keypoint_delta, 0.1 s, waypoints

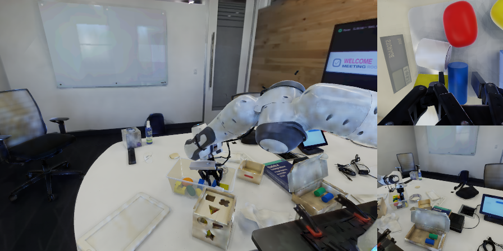R 150 650 817, 28 95 -13, -86 31 41, 45. Camera 679, 1 36 93, 100 -2 0

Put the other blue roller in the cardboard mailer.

R499501503494503501503499499
